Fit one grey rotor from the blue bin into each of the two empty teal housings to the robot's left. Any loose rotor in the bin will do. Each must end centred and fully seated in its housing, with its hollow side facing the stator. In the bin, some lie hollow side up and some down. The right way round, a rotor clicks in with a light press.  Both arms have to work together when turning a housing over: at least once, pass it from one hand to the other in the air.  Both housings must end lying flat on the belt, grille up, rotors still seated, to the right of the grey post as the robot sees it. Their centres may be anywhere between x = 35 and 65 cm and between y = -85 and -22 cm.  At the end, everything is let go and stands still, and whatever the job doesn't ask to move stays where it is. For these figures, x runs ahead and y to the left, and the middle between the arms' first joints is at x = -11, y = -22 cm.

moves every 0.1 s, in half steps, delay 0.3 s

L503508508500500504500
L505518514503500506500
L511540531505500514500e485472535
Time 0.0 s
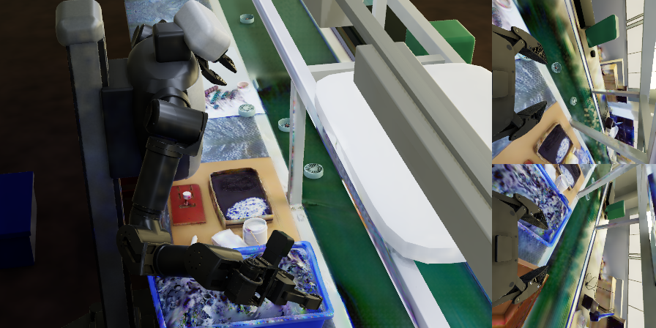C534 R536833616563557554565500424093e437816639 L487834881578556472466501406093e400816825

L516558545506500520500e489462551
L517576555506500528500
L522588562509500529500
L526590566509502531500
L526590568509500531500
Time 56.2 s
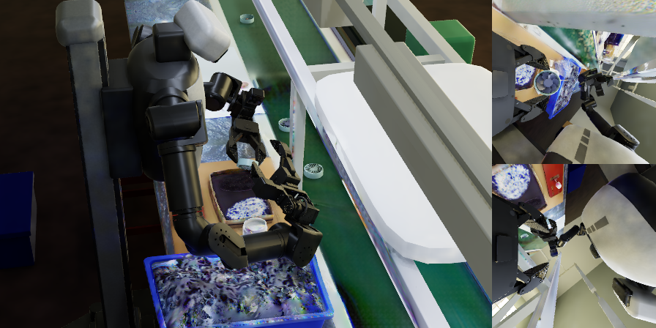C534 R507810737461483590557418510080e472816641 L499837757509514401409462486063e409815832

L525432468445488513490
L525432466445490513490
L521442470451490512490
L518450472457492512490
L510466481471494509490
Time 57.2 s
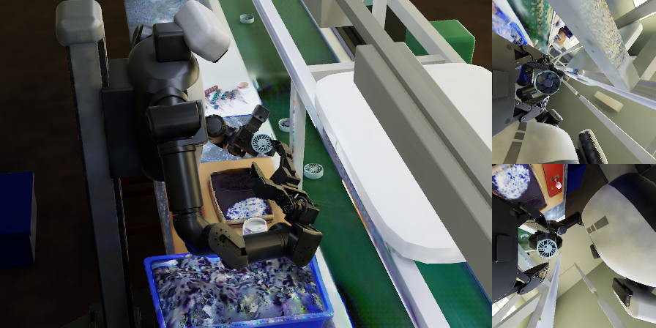C534 R507810737461483590557418510080e472816641 L509811745527448419417444508063e408826806

hold
R501500512
R502502524
R504502540
R506504550
R504502542
R503502530
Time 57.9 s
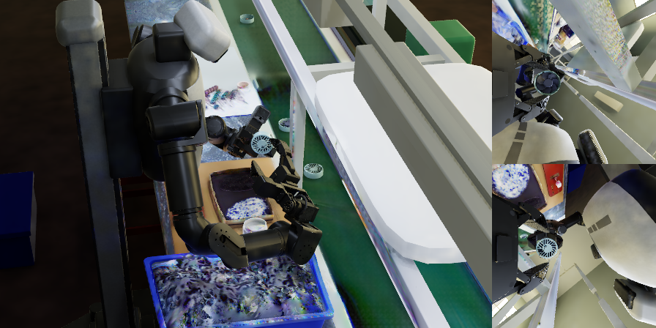C534 R507811742460484590557418510080e472817644 L508811745527448419417444509063e408826807

R503502516
R503502506e501506512
hold
hold
hold
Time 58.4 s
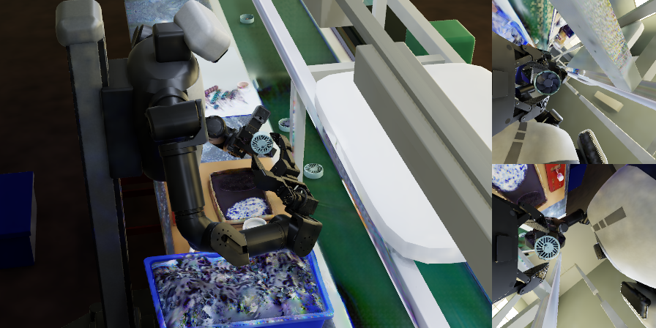C534 R507811749460484590557418510080e473820649 L508811745527448419417444509063e408826807

hold
R502500500500498500474
R502500500500498500474
R500500500500500498479
R498500500500500500491
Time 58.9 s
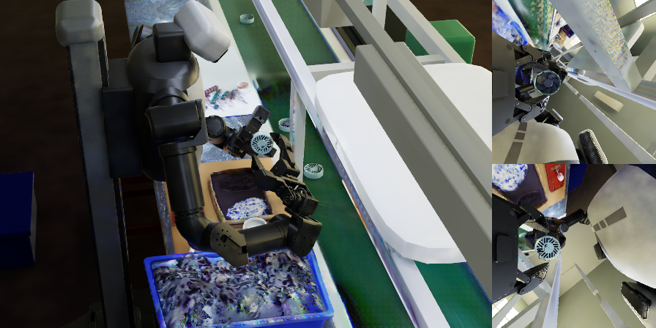C534 R507811749460483590557418510078e472820650 L508811745527448419417444509063e408826807

R498500500500500500491
R498500500500500500491
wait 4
L500500500500500500518
L500500500500500500518
L500500500500500502514
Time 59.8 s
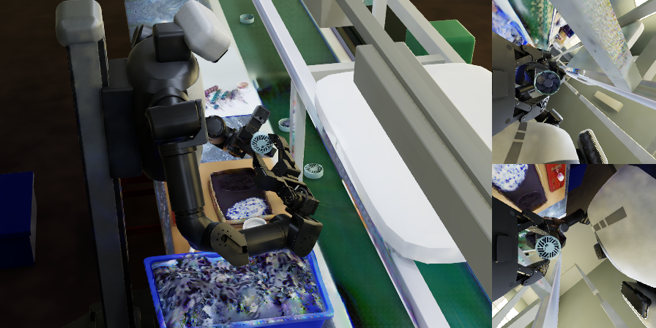C534 R507811749460483590557418510063e473820650 L508811745527448419417444509063e408826807

L500500500500500500506
hold
hold
hold
hold
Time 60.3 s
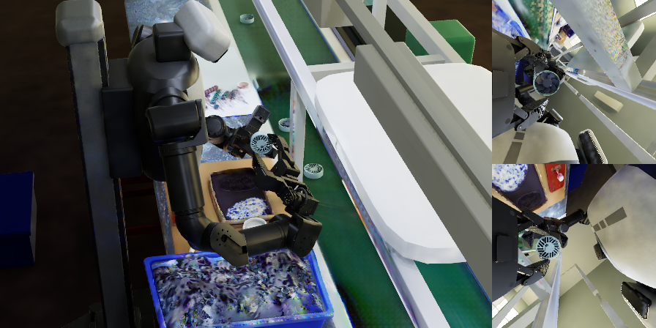C534 R507812749460483590557418510063e472820650 L508811745527448419417444509079e408826807

R503498484 L501502514
R501496470 L503504528
R509510469492504503490 L507518558508498503500
R520520476489510507490 L511528579518498504500e504482568
R541538486479518516490 L519540597529496505500e505474582
R554556497472524523490 L521548605537494505500
R560564499466530525490 L524550608539492507500
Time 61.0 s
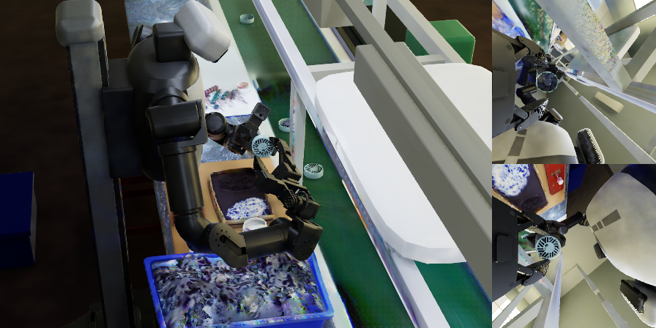C534 R509812744463485592559420511063e471818646 L509813752528451418418443507079e409824812

R562566496464530525490 L522548608539492507500
R562564494466530525490e472490476 L522548610539492507500
R564564498466530525490e476494484 L524548610537494507500
R562564498466530525490 L524546610537494507500
R562562498466530525490 L522546608539492507500
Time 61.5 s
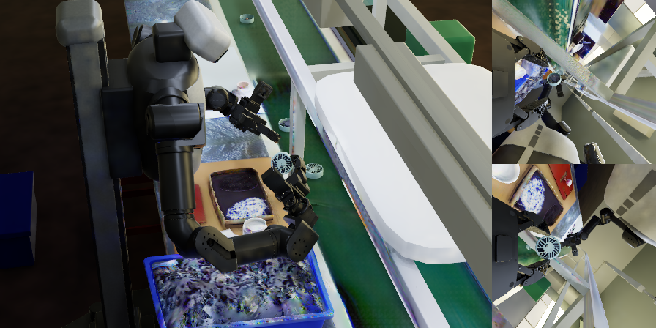C534 R526830743490510599580442514063e465815638 L514826781535484408422440481079e411816832

R562562500466530525490 L522546608539492507500e518472539
R562560502466528525490 L522546608537494507500e523474534
R563558504466528523490 L524542608535494505500
R565556506468528523490 L524544610537494505500
R563556508468528525490 L522544608537494507500
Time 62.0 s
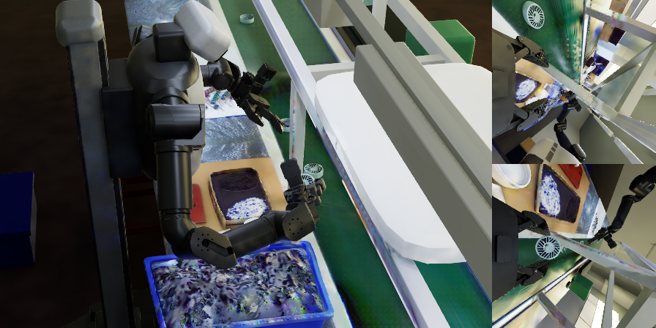C534 R542848742510539592594466505063e465814636 L519838806540514409427445460079e414808844

R565554508466528525490 L522546606537494507500
R567554510466528523490e575514580 L522546606537492505500
R569556510466528523490e581506593 L522546606535492507500
R561554511470526523490 L519546605535494507500
R559552509472524521490 L522546606537494507500
